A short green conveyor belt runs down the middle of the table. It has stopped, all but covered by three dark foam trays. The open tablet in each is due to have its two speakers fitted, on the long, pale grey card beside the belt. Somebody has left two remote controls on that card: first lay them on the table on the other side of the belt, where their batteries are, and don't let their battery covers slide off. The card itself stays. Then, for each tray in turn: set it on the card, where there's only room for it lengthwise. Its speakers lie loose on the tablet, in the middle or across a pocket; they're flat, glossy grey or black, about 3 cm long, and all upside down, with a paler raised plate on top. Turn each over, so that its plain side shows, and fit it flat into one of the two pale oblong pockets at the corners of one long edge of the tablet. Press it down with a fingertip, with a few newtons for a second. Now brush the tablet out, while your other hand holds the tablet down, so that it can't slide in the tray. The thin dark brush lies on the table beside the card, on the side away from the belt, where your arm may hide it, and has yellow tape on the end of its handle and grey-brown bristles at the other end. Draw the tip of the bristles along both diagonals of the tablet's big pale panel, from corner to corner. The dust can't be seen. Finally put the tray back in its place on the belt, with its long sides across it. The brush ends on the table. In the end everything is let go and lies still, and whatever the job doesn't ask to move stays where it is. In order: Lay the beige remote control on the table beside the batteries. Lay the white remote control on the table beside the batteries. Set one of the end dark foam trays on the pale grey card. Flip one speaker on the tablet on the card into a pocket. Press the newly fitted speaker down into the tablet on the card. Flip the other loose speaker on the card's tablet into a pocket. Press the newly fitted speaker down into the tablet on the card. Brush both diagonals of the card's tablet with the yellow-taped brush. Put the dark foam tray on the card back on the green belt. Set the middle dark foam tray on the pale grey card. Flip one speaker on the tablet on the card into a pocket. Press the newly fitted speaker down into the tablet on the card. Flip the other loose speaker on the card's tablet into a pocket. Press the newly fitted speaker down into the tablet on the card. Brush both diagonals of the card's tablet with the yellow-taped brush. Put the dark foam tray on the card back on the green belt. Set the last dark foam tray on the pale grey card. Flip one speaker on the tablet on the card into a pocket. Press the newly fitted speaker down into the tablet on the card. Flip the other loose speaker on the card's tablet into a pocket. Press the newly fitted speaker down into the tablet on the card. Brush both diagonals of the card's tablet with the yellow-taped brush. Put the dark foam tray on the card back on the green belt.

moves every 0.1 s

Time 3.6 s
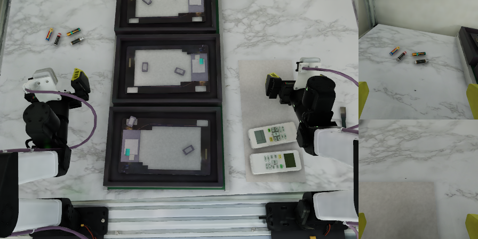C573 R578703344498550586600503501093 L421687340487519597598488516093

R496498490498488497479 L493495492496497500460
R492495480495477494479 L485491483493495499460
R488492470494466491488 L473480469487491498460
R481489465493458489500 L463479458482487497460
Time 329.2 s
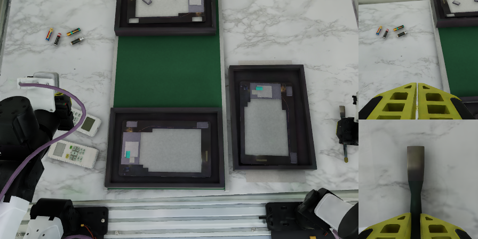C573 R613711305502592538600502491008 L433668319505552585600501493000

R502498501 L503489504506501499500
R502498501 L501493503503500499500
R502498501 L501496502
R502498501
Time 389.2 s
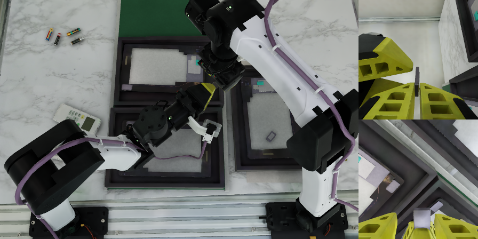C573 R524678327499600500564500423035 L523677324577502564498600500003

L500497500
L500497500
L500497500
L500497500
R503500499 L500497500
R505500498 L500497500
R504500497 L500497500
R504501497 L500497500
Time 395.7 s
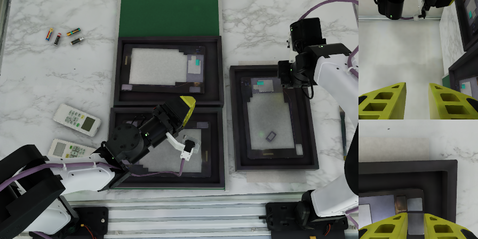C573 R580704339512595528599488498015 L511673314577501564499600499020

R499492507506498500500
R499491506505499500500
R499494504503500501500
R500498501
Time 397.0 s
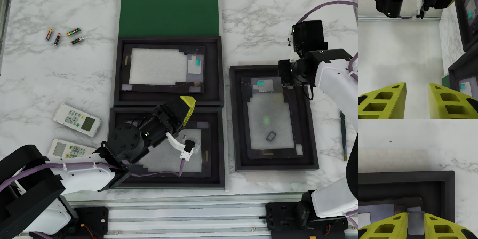C573 R580704342512593535599488498016 L511673314577502564499600499020

R503517500
R503516499
R503514499
R503513499497501499500
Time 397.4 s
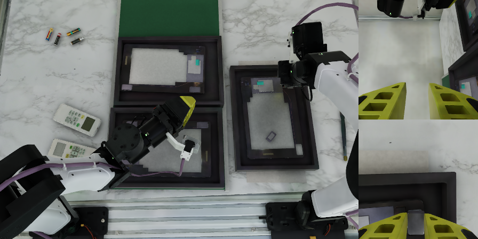C573 R580705342512592537599488498016 L511673314577502564499600499020

R503513498497501499500
R503513498497501499500
R503512497497501499500
R503508498
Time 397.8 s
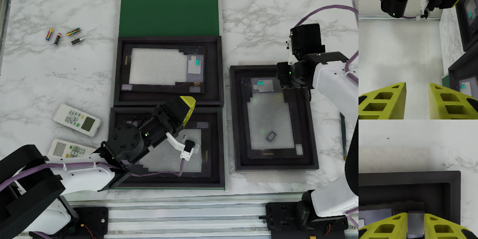C573 R580707342512593535599488498016 L511673314577502564499600499020

R503503499
R502502500
R502502500
R502502499
R502501499
R502501499
R502501499
R502501499
R502501500
R502501499
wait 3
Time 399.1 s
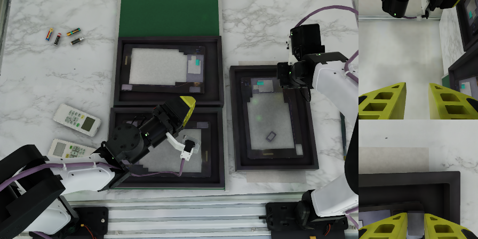C573 R580708342512593535599488498016 L511673314577502564499600499020

hold
R498500497
R495499496
R493499495
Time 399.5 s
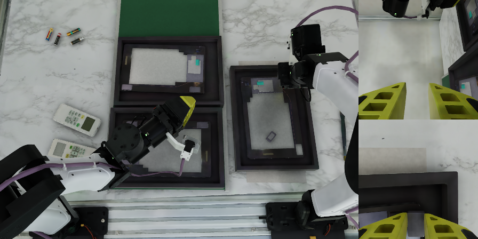C573 R581708342513593535599487497016 L511673314577502564499600499020

R491499494
R492499492
R493499490
R493498489
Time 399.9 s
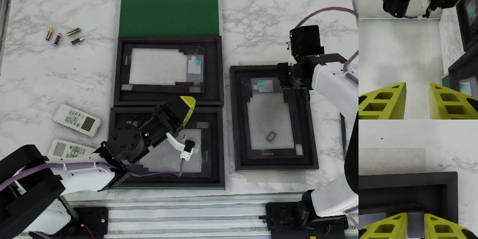C573 R581709342514592536599486497016 L511673314577502564499600499020

R493498487
R493497487
R493496488
R493496488497500502500
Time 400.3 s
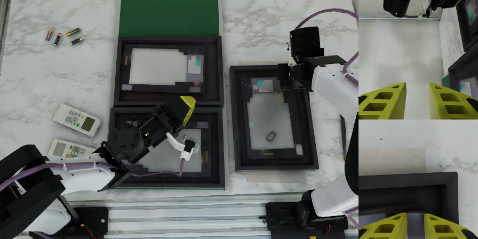C573 R581709342514592537599486496016 L511673314577502564499600499020

R493496488497500502500
R492496488497499502500
R492496488497499502500
R493496488497499502500
R493496492
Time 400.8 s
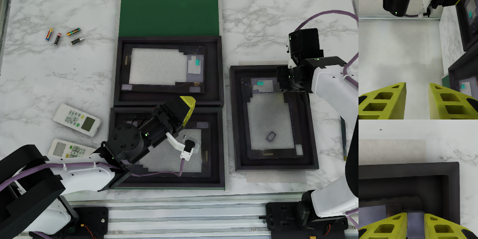C573 R581709340515593535599486496016 L511673314577502564499600499020

R494496497
R495497499
R496497501
R497497505
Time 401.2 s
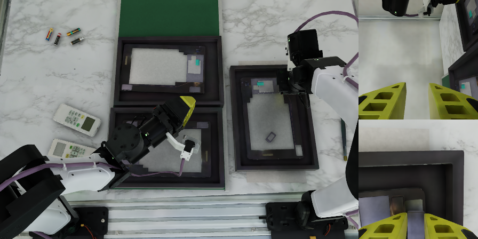C573 R580709337514594532599486497016 L511673314577502564499600499020

R497497507503500501500
R498497507503500501500
R499497507503500501500
R499497506
R499497506
R500497506
R500497506
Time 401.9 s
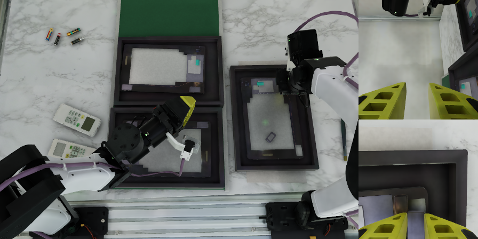C573 R579709337513594532599488497016 L511673314577502564499600499020

R500497506
R501498504
R501498503
R501498502
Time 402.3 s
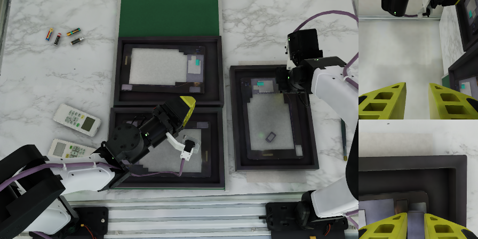C573 R579708338512593533599488497016 L511673314577502564499600499020

hold
hold
hold
R501499501500500499514
R501499501500500499506
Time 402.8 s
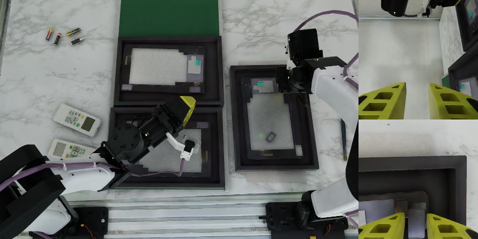C573 R579708338512593534599488497023 L511673314577502564499600499020

hold
hold
hold
hold
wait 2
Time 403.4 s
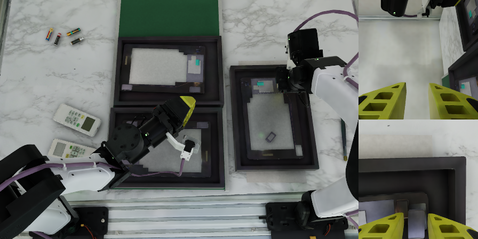C573 R579708339513593534599488497022 L511673314577502564499600499020

hold
R501497499497500501511
R501493498494499502511
R503495496484498506506
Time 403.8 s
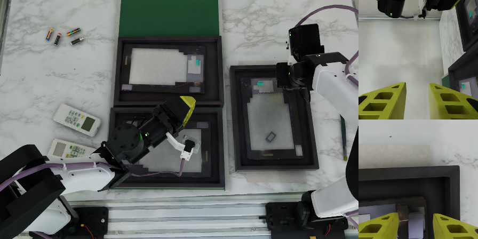C573 R579704341512593535599488497032 L511673314577502564499600499020

R504503490474497509500
R505515483468496511500
R503525472464494512500
R498526466469494510500
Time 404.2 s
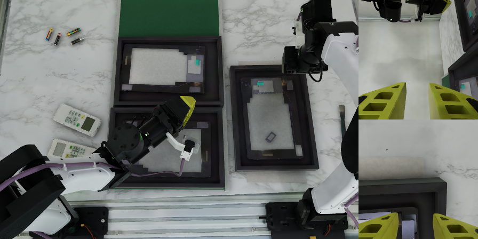C573 R582701346507597522600494498032 L511673314577502564499600499020

R495520469477495508500
R494517472484496506500
R495515478487497505500
R496514483489498504500
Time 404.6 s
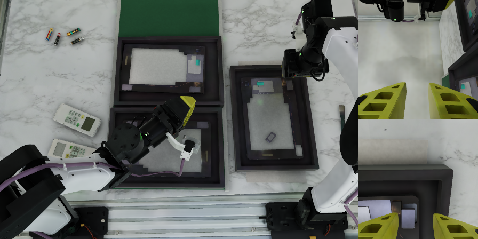C573 R581703341503599510600497501032 L511673314577502564499600499020

R497514484490498504500
R498513487492498503500
R499509491494499502500
R500505494497500501500
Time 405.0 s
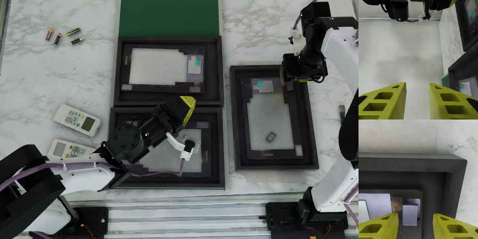C573 R581706338500600504600499503032 L511673314577502564499600499020

R500503496
hold
hold
hold
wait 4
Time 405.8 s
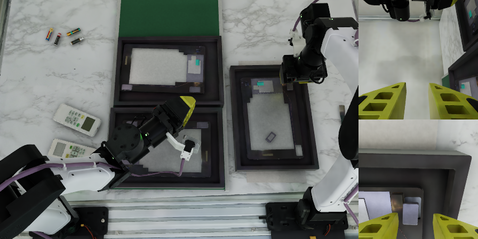C573 R581706338500600502600500503032 L511673314577502564499600499020

hold
hold
hold
hold
R499486501500502500489
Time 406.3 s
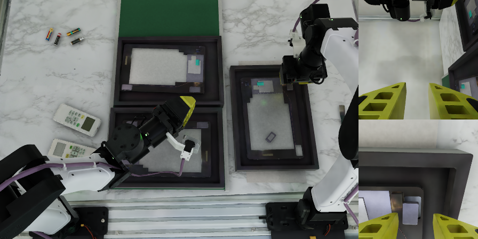C573 R581706337500600502600500503030 L511673314577502564499600499020

R497472501498505500489
R496471501498506500494
R495475502498507500500
R496494496497506501500
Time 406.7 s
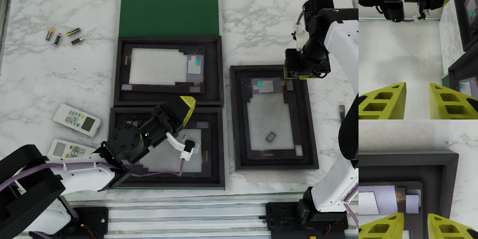C573 R581701338500600501600500499022 L511673314577502564499600499020

R497506495497504501500
R497506498499503500500
R497506499
R497503502
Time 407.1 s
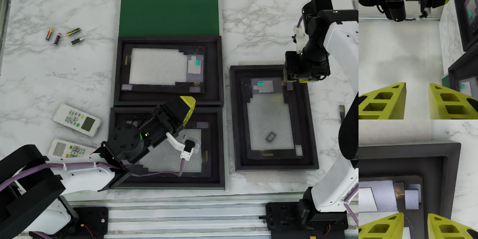C573 R581702336500600499600500497022 L511673314577502564499600499020

R497502503
R497502503
R497502503
R497502504
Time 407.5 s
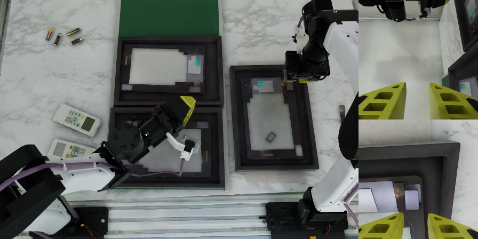C573 R580702336500600499600500496022 L511673314577502564499600499020

R497502503
R497502502
R498502501
hold
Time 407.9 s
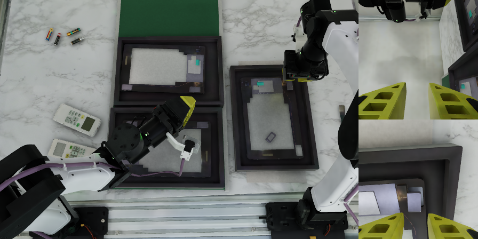C573 R580702337500600500600500495022 L511673314577502564499600499020

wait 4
R499505501499498500500
R499510502
R498513503500497500500
R499509503500497500500
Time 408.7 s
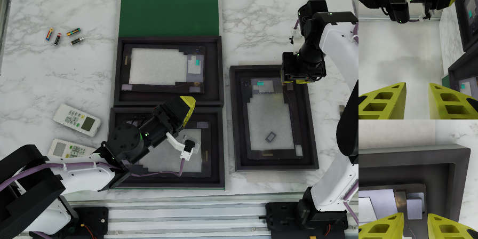C573 R580705337500600498600500496022 L511673314577502564499600499020

R499506503501497501500
R499505503501497501500
R500507502501497500500
R500506501
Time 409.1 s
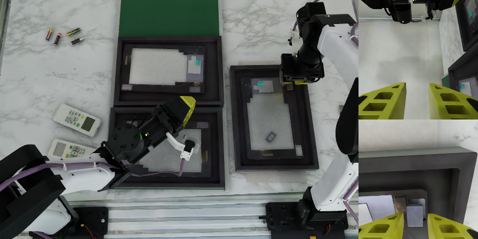C573 R579707337500600498600500496022 L511673314577502564499600499020

R500506500
R500506500
R500504500
hold
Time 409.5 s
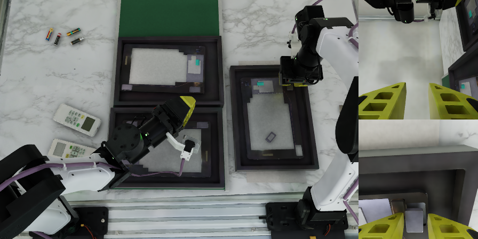C573 R579709337500600498600500496022 L511673314577502564499600499020

R500500501501497500500
R499500501
R500499501501498500487
R500499501501498500487
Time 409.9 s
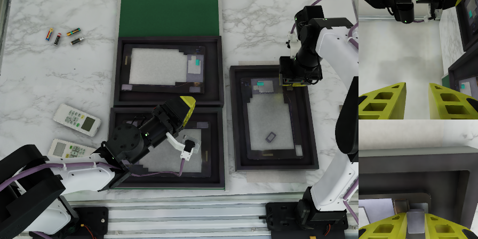C573 R579710337499600498600501498016 L511673314577502564499600499020

R501499500501499500493
R502499500500500500495
R502499500500500500495
R501499500500500500494
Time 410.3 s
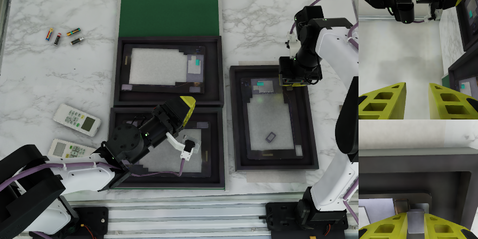C573 R579710337499600498600501499015 L511673314577502564499600499020

R501499501501501500504
hold
R501491501503501499500
R501484501506501498500
R502481502518501495500
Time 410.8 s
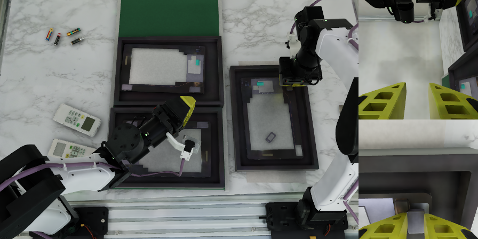C573 R579710337499600501600501499015 L511673314577502564499600499020

R503479505531501491500
R504478508537501489500
R504476520541501488500
R504477530534503492500
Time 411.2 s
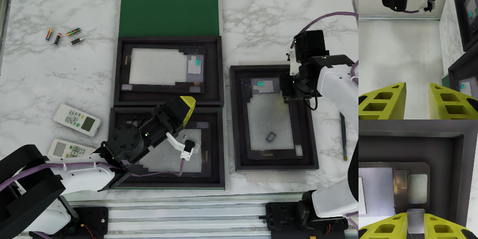C573 R579708331507596526600492502015 L511673314577502564499600499020

R504479531525504495500
R503481529517504497500
R502483521512504499500
R501486514509503499500
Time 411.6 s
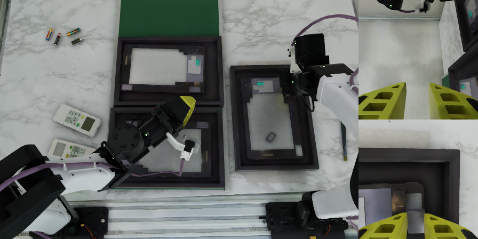C573 R580707336510592537599489500015 L511673314577502564499600499020

R500487511507503500500
R500488508506503500500
R500490506504502500500
R500492504503501500500
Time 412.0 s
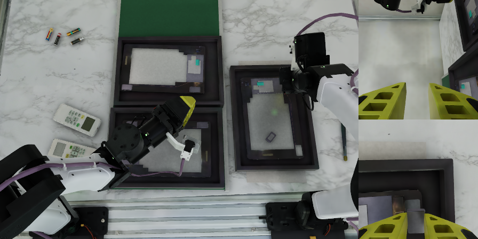C573 R580704338512590541599489497015 L511673314577502564499600499020

R500495503
R499497502
R499498502
R499498502
R500498502
R500498502
R500498502
R500498502
R500498502
hold
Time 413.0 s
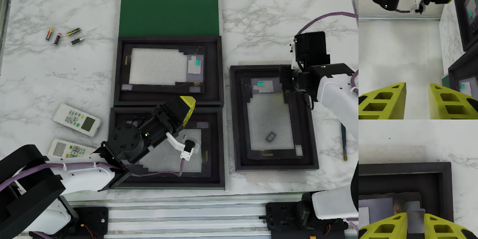C573 R580703339512590542599489496015 L511673314577502564499600499020

hold
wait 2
R501505501499501499509
R501508502499501497500
R501509502499502497500
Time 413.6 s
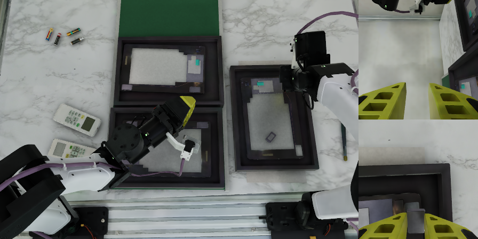C573 R580703340513590543599488496016 L511673314577502564499600499020

R501513502499502497500
R501516502498503497500
R502518501498502498500
R502520498497502498500
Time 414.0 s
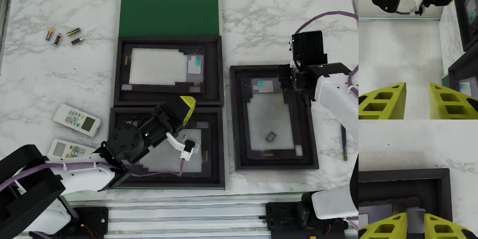C573 R580703341514589544599486495016 L511673314577502564499600499020

R501521497497502499500
R501521495496502499500
R501522493495501499500
R501521491495501499500
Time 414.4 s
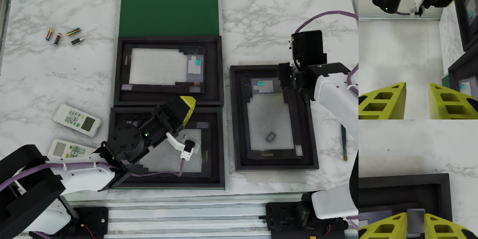C573 R580703342515588546599486494016 L511673314577502564499600499020

R501521491495501499500
R501521491494501499500
R501521490494501499500
R501519490494501499500
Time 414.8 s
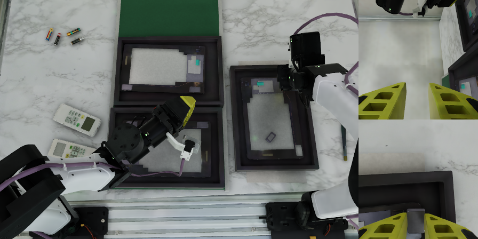C573 R581707341515589543599486495016 L511673314577502564499600499020

R501512493496501499500
R501504498
R501503498
R501502498
